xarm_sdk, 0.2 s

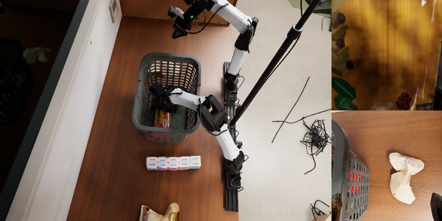R 361 -333 345, 58 15 -80, 3 -98 -17, 83. L 387 -40 45, 11 -17 -98, -99 -1 -11, 90. Camera 324 595 1235, 3 -47 -88, -99 -11 2
right.set_servo_cartesian([361.0, -332.9, 345.0, -167.9, -35.4, -5.5])
right.set_gripper_position(728)
left.set_servo_cartesian([386.7, -39.5, 44.8, -173.5, -9.7, -90.2])
left.set_gripper_position(785)

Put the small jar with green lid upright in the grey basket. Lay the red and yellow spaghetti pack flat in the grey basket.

right.set_gripper_position(738)
left.set_servo_cartesian([386.4, -39.3, 44.5, -173.6, -9.7, -90.2])
left.set_gripper_position(638)
